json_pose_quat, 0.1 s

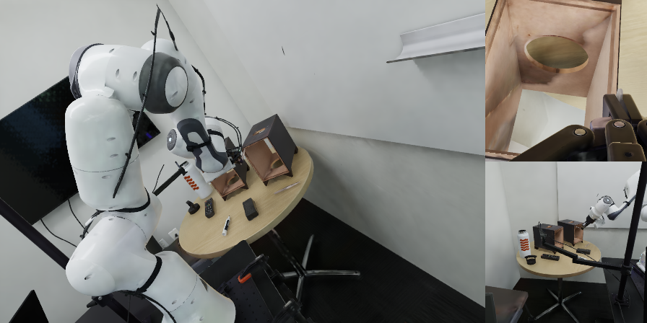R 478 -336 207, 51 -44 -74, 54 83 -13, 4. Camera -583 -255 579, 94 -8 -34, -26 -80 -54
{"arm": {"position": [0.478, -0.336, 0.207], "rotation": [0.323, 0.243, 0.901, -0.157], "gripper": 0.004}}

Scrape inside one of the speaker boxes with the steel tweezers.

{"arm": {"position": [0.489, -0.340, 0.196], "rotation": [0.339, 0.245, 0.896, -0.150], "gripper": 0.000}}
